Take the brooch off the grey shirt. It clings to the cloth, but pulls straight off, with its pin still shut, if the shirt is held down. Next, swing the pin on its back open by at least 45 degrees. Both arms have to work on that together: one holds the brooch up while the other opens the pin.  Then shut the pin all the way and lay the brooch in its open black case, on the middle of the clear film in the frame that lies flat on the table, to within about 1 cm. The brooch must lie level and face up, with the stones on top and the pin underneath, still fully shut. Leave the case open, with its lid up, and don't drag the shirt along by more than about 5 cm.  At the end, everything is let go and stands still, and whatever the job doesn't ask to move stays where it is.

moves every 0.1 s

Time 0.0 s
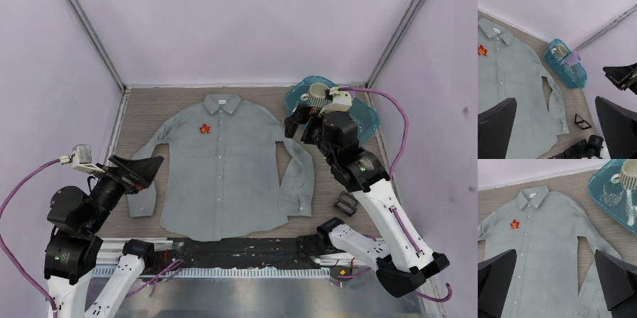C561 R544661369482533593594532507089 L444646332536506593567429479088

R492508505498499501460 L502510511497500503475
R483516510495498503460 L503520521495499505475
R476523515493497504460 L505529531492499508483
R469529519492496505460 L506533538492499509500
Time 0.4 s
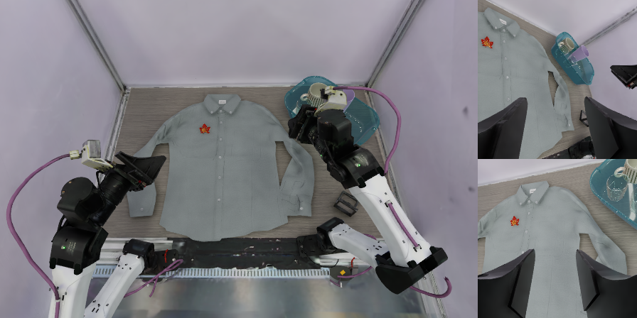C561 R541665371481538591594533506037 L445653337535515592570430485064

R467528520493496507461 L505528540494498510500
R474517515496496507477 L502516530499498508500
R474513515497497508500 L502513529500498508500
R472509515498497509500 L502513530501499508500
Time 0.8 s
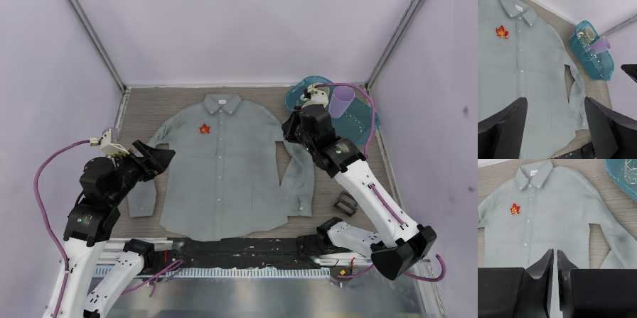C561 R534674375477546586593535506003 L447663346533527591575434492064

R468515519497496509500 L503517535499499509500
R472514515497496507500 L503515530499499508500
R473515515497496507500 L503516531499499508500
R471514515497496508500 L503515531500499508500
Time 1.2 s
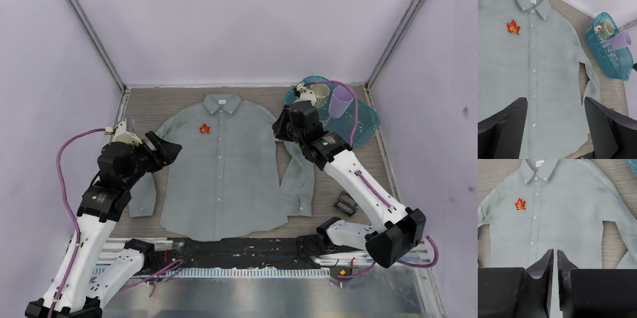C561 R527681380472550582591540506003 L448672356530537588580440498064

R468517518496496508500 L504518535499499509500
R472515515497497507500 L503511528501499508500
R472514514497497507500 L503514530500499508500
R471512514498496508500 L503513532500499508500
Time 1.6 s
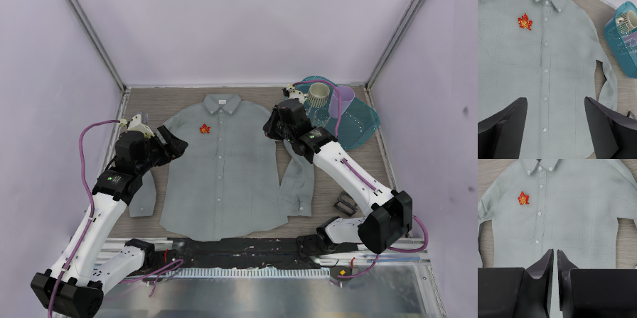C561 R520688384469555577590544505003 L450682364526547584585447504064

R468515517497496509500 L503512536500499509500
R473512515498497508500 L503506531502499507500
R472511515498497508500 L504502532502499507500
R470509516498496509500 L504496535504499507500
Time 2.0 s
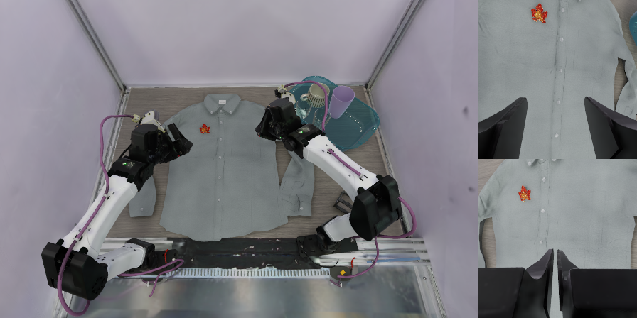C561 R515696387466559573588547503003 L450693371522557579588454509064

R467512518497496509500 L505499542503499508500
R471507516498496508500 L504498536504499506500
R471506516499496508500 L504501535503499507500
R469504517500496509500 L505499537503499507500
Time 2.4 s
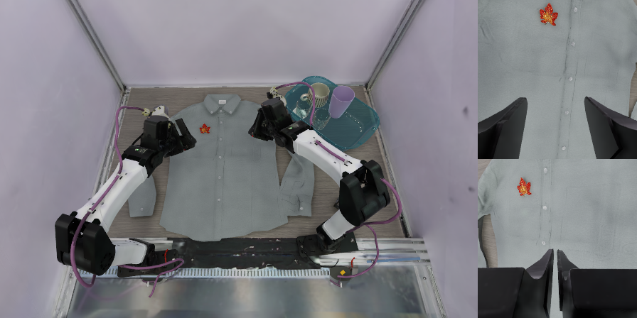C561 R508705391461564567586551502003 L452701380516564575592462512064

R465507520499496510500 L506501544502500508500
R470506516500497508500 L505500537502500507500
R471508515499497508500 L504504535501500507500
R470507515499496509500 L504503536501499508500
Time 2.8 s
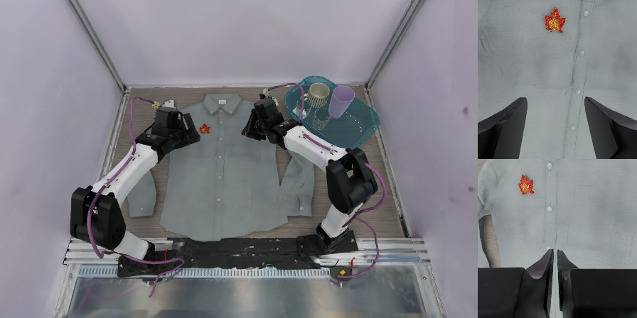C561 R502712395457566562584554501003 L453708389512569572594469514064

R466509519499496509500 L505506542500499509500
R471507516499496508500 L504506533500499508500
R472510515498496508500 L502511530498499508500
R471509515498496508500 L502511530497499509500
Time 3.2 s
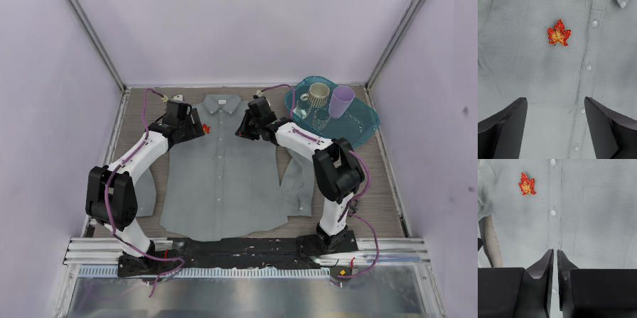C561 R496719399453567557582558499003 L455715399507573568596476516064

R467512519498496509500 L504512538497499510500
R472509515499497508500 L503510530497500508500
R472512513498497508500 L501514526495500509500
R471511513498496508500 L501514527495499509500
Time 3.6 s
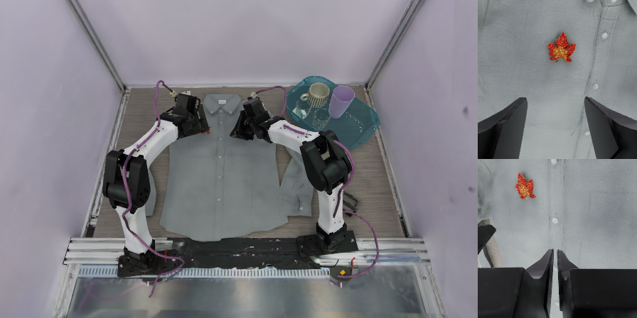C561 R490727402449569552579561497003 L457722408501577563597484518064

R467511517499496509500 L502513534495499510500
R471510514499496507500 L501513527496499509500
R474509510498496507500 L500514519495500509500
R476505509499497506500 L499509515495500508500
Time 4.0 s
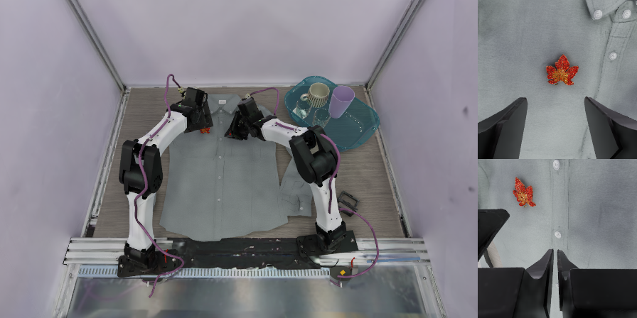C561 R484733406446569548577564496003 L458730417496581559598491519064

R477502510500497506500 L500503518497500507500
R480502508500497506500 L500502516498500507500
R482502506500497505500 L498503510497500507500
R483500505500497505500 L498501507498500506500
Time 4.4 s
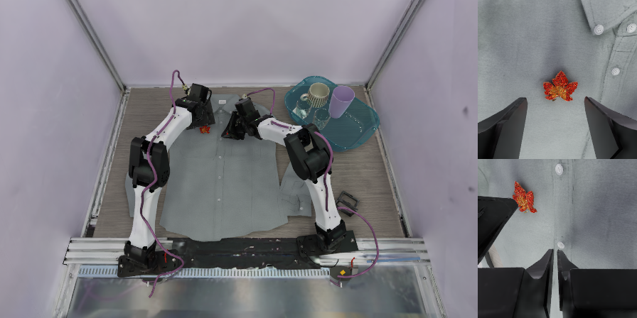C561 R481737408443569546576565496003 L459734422492583556598496520064

R484498506501498505500 L499499508499500505500
R485497505501498505500 L498498507499500505500
R485498504501498504500 L499497509499500505500
R485499505501498504500 L499498508499500505500
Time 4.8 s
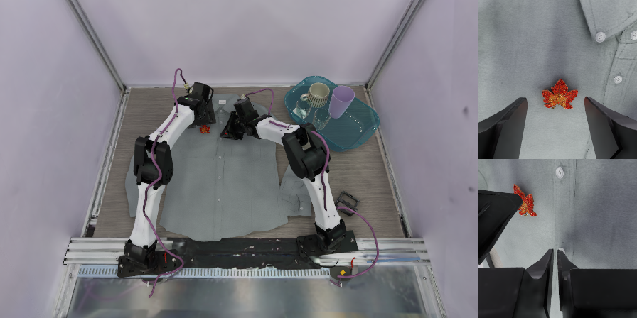C561 R479738409442568544575566495003 L459736424491583554598498520064

R486497504501498504500 L499497506499500504500
R488496503501498503500 L498496502500500504500
R490494502502498503500 L498493501500500503500
R490493502502498503500 L499491502501500503500
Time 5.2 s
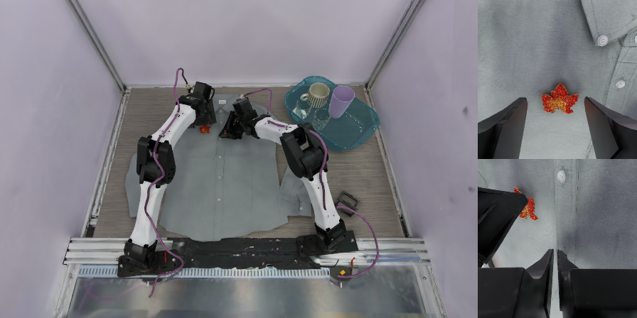C561 R479739410442568544574567495003 L459737424489584553598500520064

R491494501502498503500 L499491502502500503500
R491494501502498503500 L499491503502500503500
R492494501502499503500 L499493502
R494496501 L499493502
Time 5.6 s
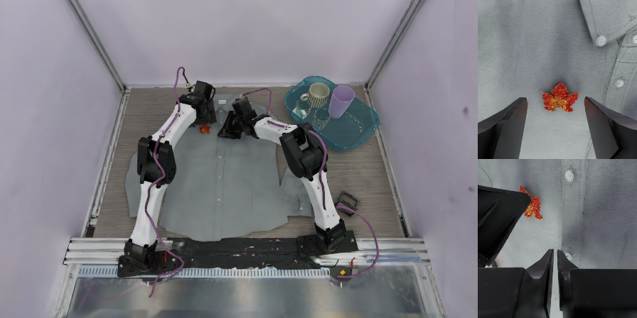C561 R477738410440567544573568497003 L459735425488584554598502520064

R496497501 L499496502
hold
hold
hold
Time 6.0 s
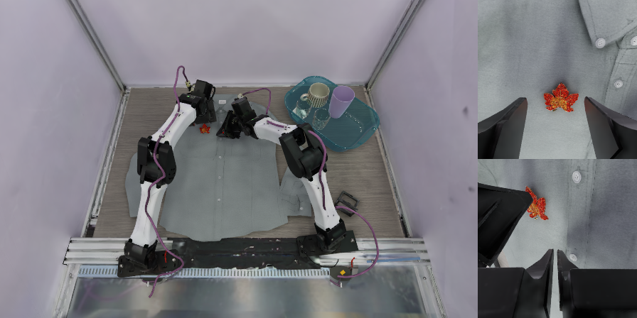C561 R476737410439566544572569497003 L459734425487583554598502520064

hold
R500504503 L503505499
R498508506 L506509497500498499500
R498508506 L506509497
R500509504 L506513497
R501508501 L504516498
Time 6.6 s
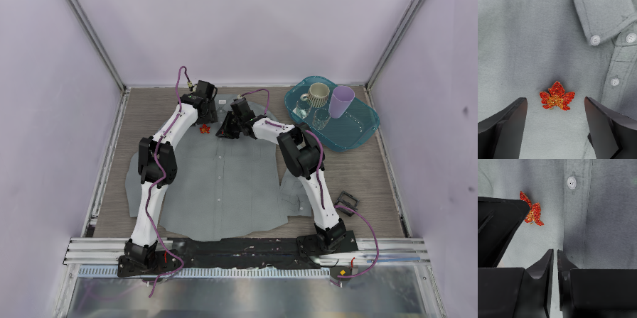C561 R475740411439566544572569497003 L460735425487583554598503519064

R501507501 L502518498500497499500
R501506501 L501517498500497499500
R502508500 L501516499500497499500
R503510499 L501516499500497498500
